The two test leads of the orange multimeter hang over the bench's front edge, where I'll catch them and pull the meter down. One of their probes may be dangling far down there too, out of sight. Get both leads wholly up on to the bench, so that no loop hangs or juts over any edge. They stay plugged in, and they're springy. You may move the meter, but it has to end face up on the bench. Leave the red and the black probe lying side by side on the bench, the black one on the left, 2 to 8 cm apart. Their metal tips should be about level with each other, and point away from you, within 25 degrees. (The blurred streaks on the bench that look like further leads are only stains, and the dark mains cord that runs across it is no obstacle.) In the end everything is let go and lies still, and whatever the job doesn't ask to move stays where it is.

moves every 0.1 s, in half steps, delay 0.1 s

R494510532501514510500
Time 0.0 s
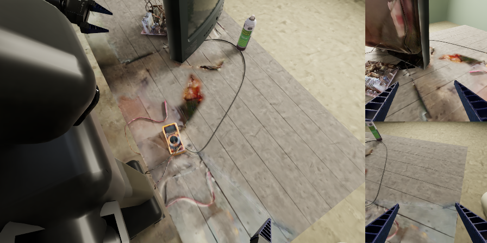C566 R563617231548557566578505438104e472585160 L426619417596529503503500400103e349566358

R489520564502528520500
R473534601502536527500
R468540616504546535500
R454546634505556541500e646394553
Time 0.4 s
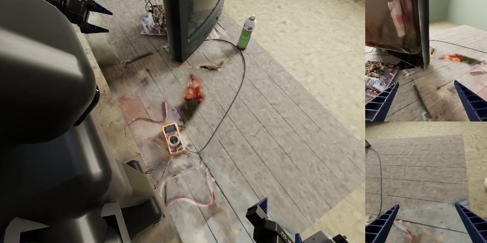C566 R562621242553564556561516423104e479576160 L426619417596529503503500400103e349566358

R444550651506564546500e685348603
R428556660507576554500e701298670
R411564673508588559500e697276740
R391574679508596564500e678286792
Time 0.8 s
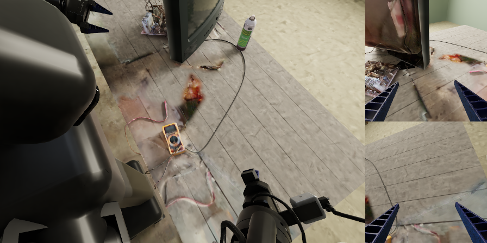C566 R557626258552573544536528411104e497561169 L426619417596529503503500400103e349566358

R374580680507606568500e650310827
R353584675505614571500e616348840
R338588670504618573500e584390835
R318590660502618572500e555434810
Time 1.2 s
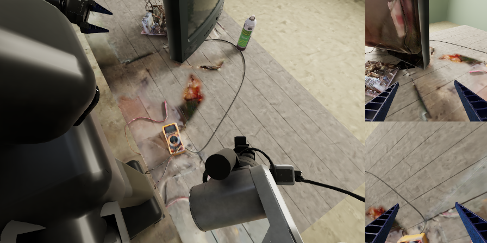C566 R546633276543585530494536407104e515541196 L426619417596529503503500400103e349566358

R305590647502612572500e533476773
R299582627503602568500e518508721
R309568603502588560500e508530665
R336552577503570552500e504538611
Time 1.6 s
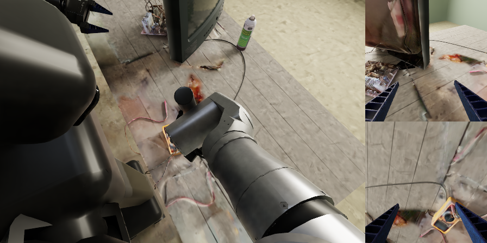C566 R517645298519597513429522433104e521535233 L426619417596529503503500400103e349566358

R375536554505552538500
R418524534503536525500
R439516523503522518500
R471508513502512508500e509520508
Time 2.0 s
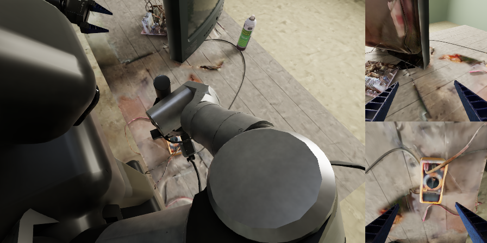C566 R493652308497599512407502463104e522541249 L426619417596529503503500400103e349566358

R491504504e510516499
hold
hold
hold
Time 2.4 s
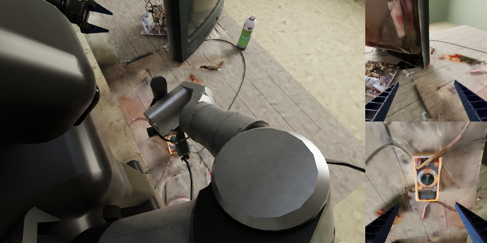C566 R491653309496599513406500466104e523544250 L426619417596529503503500400103e349566358

R500532496496502500500
R499566490491504499500
R498578487493502500494
R500574493496502500494e538610495
R497566493497502501491e543632477
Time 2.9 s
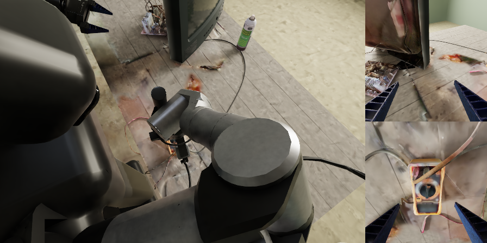C566 R491665307497600509405500467100e524553254 L426619417596529503503500400103e349566358

R490556501500502504493
R494530501499502502460
R494508501499502502460e504530493
R493500503502500501460e499498502
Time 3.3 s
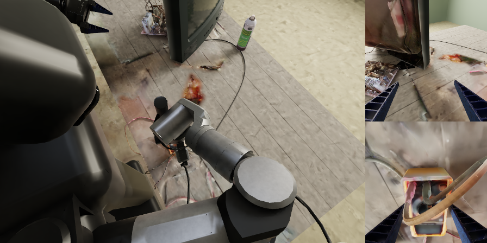C566 R491674307497600508405500469073e530574250 L426619417596529503503500400103e349566358

R498500503502498501460
R499500502500498500460
R499500502500500500460
hold
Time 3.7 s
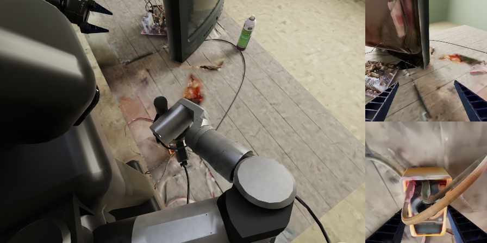C566 R491674307497600508405499468066e530574250 L426619417596529503503500400103e349566358

hold
hold
hold
R511470497498482499490
R525440494498464496490
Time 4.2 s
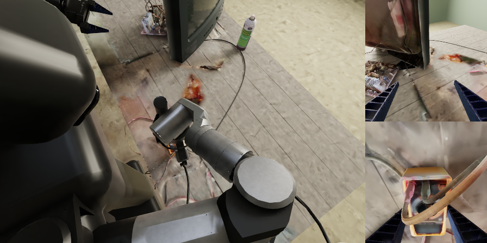C566 R490673306496600507406499465066e530573249 L426619417596529503503500400103e349566358

R572446493501452494490
R602468483500444493490
R625488477497446493490
R628498476497448493490
